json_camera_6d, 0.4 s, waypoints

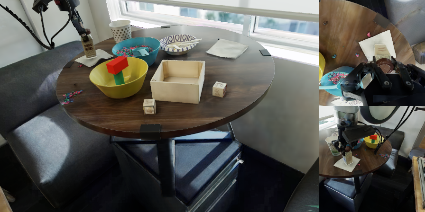R -287 -265 851, 24 73 64, -38 -54 75, 44. Camera 371, -11 -79 -61
{"arm": {"position": [-0.287, -0.265, 0.851], "rotation": [-0.893, 0.425, -0.147, -0.380, -0.538, 0.753], "gripper": 0.044}}

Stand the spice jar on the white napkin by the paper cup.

{"arm": {"position": [-0.282, -0.268, 0.853], "rotation": [-0.894, 0.430, -0.123, -0.363, -0.538, 0.760], "gripper": 0.004}}
